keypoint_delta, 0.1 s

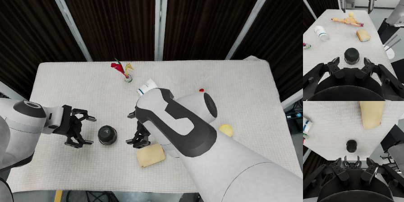R -82 703 203, -70 71 1, -1 1 -100, 85. L -239 789 219, 71 71 -1, -1 0 -100, 85. Camera 885, 0 91 41, 100 0 0

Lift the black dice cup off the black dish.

L514512501499501500499500500
